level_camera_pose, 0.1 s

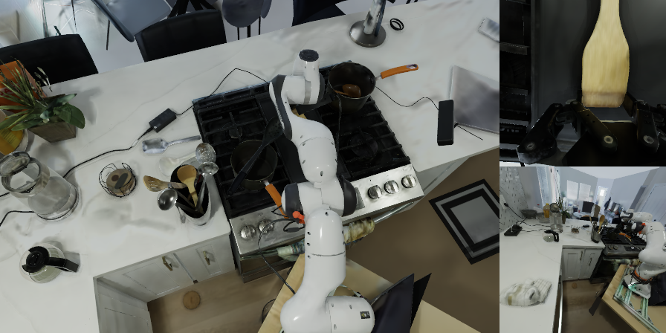R 182 1190 883, -4 100 6, -89 -1 -45, 58. Camera 1236, 0 89 46, 100 0 0
R545798471496600506411499455058

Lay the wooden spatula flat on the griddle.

R546799473495599509410500457018
